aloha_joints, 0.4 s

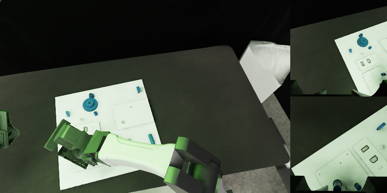R joints 58 117 89 -26 1 1, 263 163 63, 32 48 -82, 84 -55 0, 34. L joints 28 84 80 -54 32 38, 327 350 208, 64 -25 -72, -34 -94 2, 51. Camera 14 -4 827, 50 -9 -86, -19 -98 0
[0.492, 1.466, 1.400, -0.945, 0.556, 0.671, 0.69, 1.013, 2.048, 1.546, -0.455, 0.016, 0.009, 0.47]

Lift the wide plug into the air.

[0.492, 1.466, 1.400, -0.945, 0.556, 0.671, 0.68, 1.011, 1.927, 1.538, -0.458, 0.016, 0.006, 0.46]
